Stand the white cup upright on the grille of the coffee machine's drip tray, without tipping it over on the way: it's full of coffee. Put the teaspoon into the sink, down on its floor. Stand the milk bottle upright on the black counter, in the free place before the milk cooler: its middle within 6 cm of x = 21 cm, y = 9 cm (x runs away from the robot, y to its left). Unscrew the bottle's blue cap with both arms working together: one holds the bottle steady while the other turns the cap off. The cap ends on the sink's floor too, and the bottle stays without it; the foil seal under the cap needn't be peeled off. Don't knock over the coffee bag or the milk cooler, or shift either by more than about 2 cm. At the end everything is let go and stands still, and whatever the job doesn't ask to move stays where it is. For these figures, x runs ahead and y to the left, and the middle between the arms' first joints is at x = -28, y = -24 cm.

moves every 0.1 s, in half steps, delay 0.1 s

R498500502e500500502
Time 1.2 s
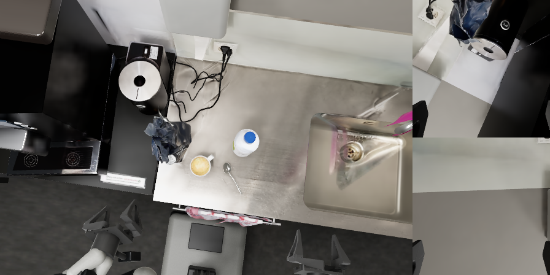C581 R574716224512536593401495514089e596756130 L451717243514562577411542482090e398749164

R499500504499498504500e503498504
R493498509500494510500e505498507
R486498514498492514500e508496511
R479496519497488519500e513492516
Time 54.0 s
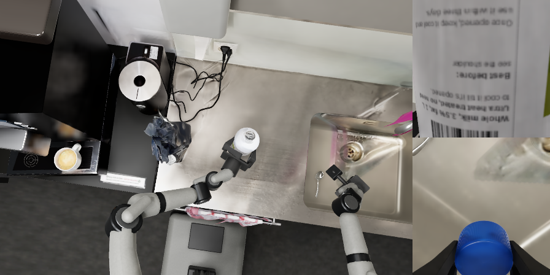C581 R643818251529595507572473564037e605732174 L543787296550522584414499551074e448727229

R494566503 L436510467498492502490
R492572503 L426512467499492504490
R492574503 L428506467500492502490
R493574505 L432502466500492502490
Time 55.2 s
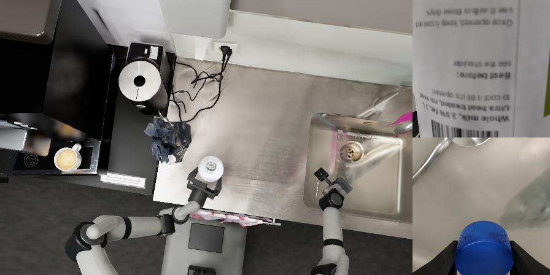C581 R645855251529595507572473564037e594757184 L510787271540521589409499542074e428716218

R495536507 L431510460498492502490e454494463
R493530507 L429514458496492503490
R493524507 L428518452494492503490
R491514507 L428512456496490503490
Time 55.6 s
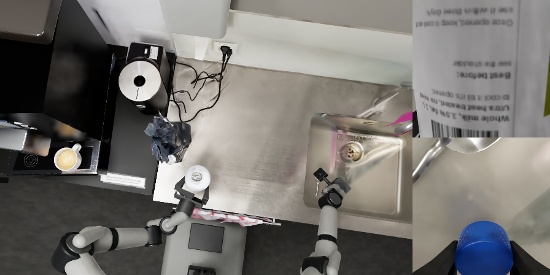C581 R646861251529595507572473564037e589761189 L499786264537521590408499538074e420714212

R489508508 L433504462498492502490
R493504507500498500516 L431506472498492502490
R497502505500498500516 L426508481496492503490e458492448
R492496503500498500513 L422508492496492503490e457492444
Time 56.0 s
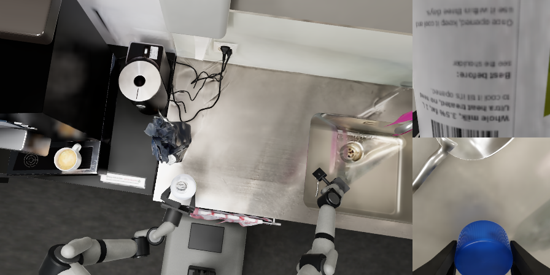C581 R646863252529595507572473564044e588762190 L486786258532521592406499533074e415711205

R491490505 L420510496496494503490
R496476503 L421514500496492503490
R504464497 L417514503496492503490
R506450497 L416510507496492503490e472492448
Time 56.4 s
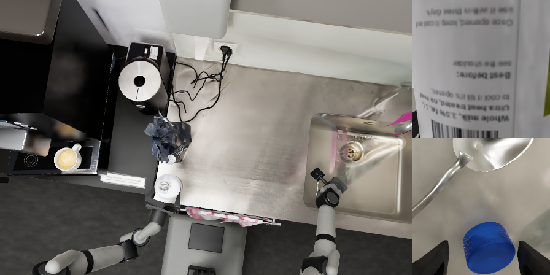C581 R643861252528596507572474565051e590760188 L473785259529520593405499530074e409709196

R508438499 L416510507496490503490e471494446
R508428501 L417514511494488503490
R510424500 L420522508492488501490
R510424500 L422516520494486501490
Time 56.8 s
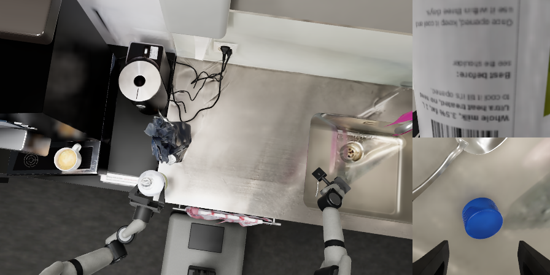C581 R642850251529595507572474565051e597753182 L459785262524521595403499525074e405707188

R508424499 L423508528496486501490
R508424499 L427506527498486500490
R508424499 L425510526496486501490
R508426499 L432512529496486501490e490506489
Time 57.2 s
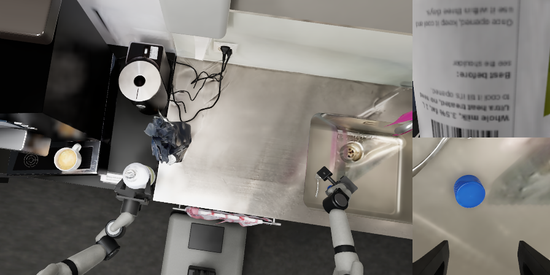C581 R642836252529595507571473565051e602743178 L446785269516521596401499517074e404706186

R506426499 L438512534496486503490e491510495
R504428499 L454520542494484501490
R504428499 L466528544492486501490
R504440499 L482524555494486501490
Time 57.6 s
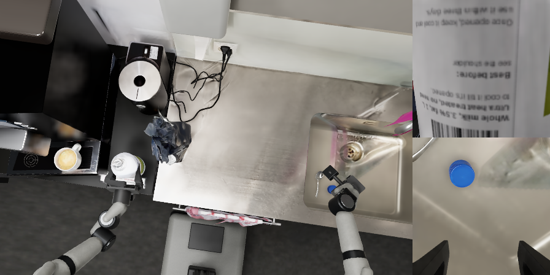C581 R643823252530595507571473564051e604734175 L437784278507520598400499507074e404708187

R504452499 L491516560496488501490
R502474498 L493514535496492501490
R500490498 L490520526494492503490
L478526528494488503490
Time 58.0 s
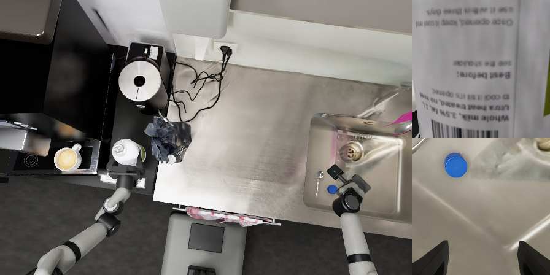C581 R643815252530595508571472564051e605729173 L438785289503520598400500503074e405711194

L480522529496490503490
L487520520496494503490
L488528514494494501490
L485530508494494501490
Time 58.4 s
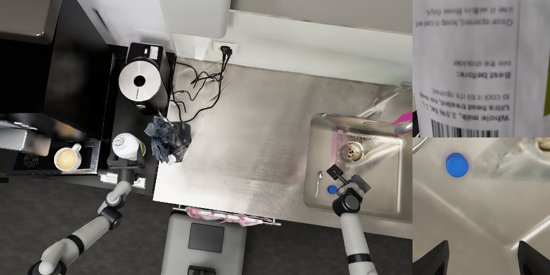C581 R643815252530595507571473564051e605729173 L437787294499521598400500499074e407714197

L482528503496496503490
L482526501
L482524501
L486516500
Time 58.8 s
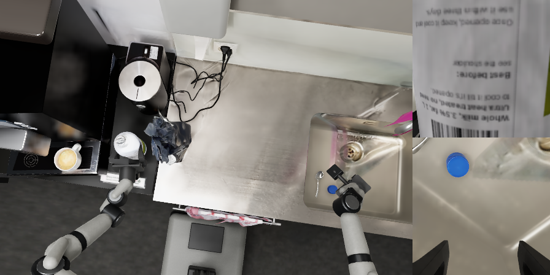C581 R643815252530595507572473564051e605729173 L437791296498522598400499498074e407716199

L486514502
L486516502
L486516500
L487516496
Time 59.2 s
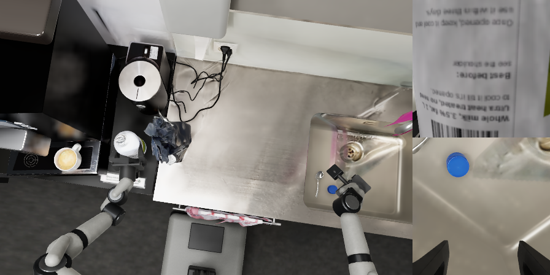C581 R643815252530595507572473564051e605729173 L437792297497521598400500497074e408718200

L487516494
L487516494
L487516492
L487514494
L489514494
L491514493
L493512493
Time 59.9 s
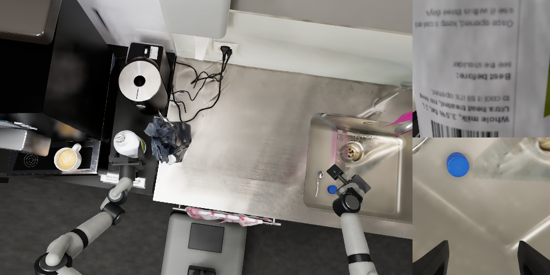C581 R643815252530595507572473564051e605729173 L437792297497520598400500497074e408718201

L493512493
L493512493
L495510495
L495508497
L495506497
L496504499
L496502499
L498504498
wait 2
